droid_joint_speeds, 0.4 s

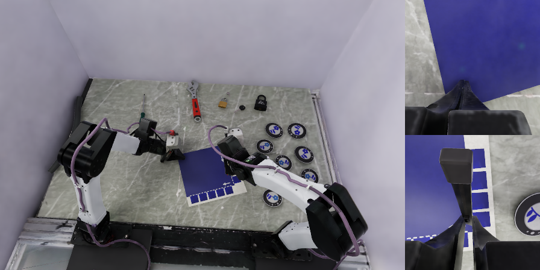R joints 40 81 46 -23 18 22, 264 -132 82, 59 9 -80, 21 -98 4, 9. L joints -18 114 50 9 60 50, 319 62 20, 2 -92 -40, -100 -2 -1, 0. Camera -133 -42 920, 53 3 -85, 6 -100 1

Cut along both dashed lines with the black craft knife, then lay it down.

[0.25, -0.58, -0.66, 0.37, 0.38, -1.05, 1.00, 0.00, 0.00, -0.01, 0.02, 0.00, 0.00, 1.00]
